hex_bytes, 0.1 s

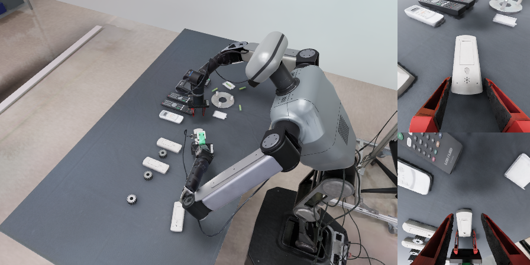R 1 1084 1037, 1 100 -9, 100 0 9, 44. L 16 1156 881, -6 64 76, 100 -1 9, 61. Camera 1167, 0 76 64, 100 0 0

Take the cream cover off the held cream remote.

8008008008008008008D17FC80680380080080061E
